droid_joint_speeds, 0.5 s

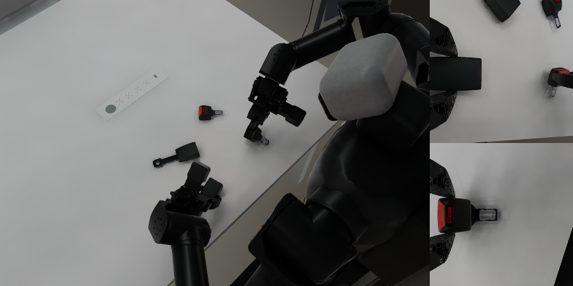R joints -75 -38 101 -91 50 -40 53, 413 -139 40, 13 3 -99, -29 96 0, 50. L joints -3 47 -30 -110 4 30 -49, 357 120 31, 14 -65 -75, -97 -22 1, 49. Camera -40 489 1216, 37 -37 -85, -70 -71 0

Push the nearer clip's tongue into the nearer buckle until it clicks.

[0.10, 0.17, -0.11, 0.18, -0.43, 0.30, 0.36, 0.89, 0.10, 0.01, 0.07, -0.11, 0.04, 0.10, 0.10, 0.95]
